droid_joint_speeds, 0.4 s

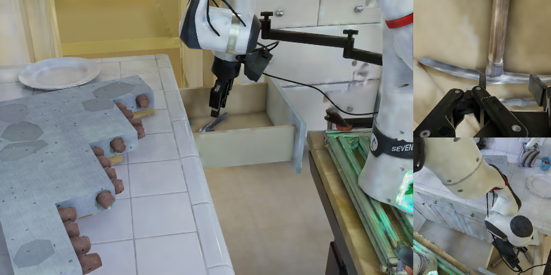R joints -3 29 -38 -137 64 162 -74, 338 -379 -83, 13 -11 -99, 39 92 -5, 56. Camera 449 866 569, -5 -86 -51, -100 6 0

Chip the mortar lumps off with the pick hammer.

[-0.30, 0.39, 0.29, 0.31, 0.43, -0.01, -0.32, 0.35]
